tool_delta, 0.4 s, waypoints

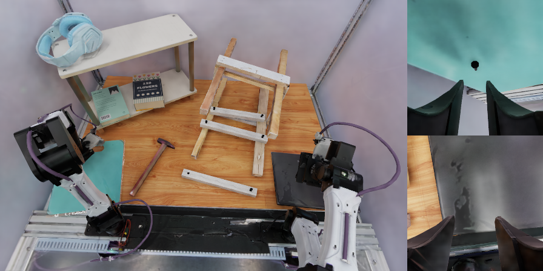R 380 718 323, 11 82 56, 98 0 -20, 52. L -483 801 373, -10 98 -19, 84 -1 -54, 23. Camera 846, 2 82 57, 100 -3 0

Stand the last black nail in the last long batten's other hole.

R500500500 L502498519499500495501
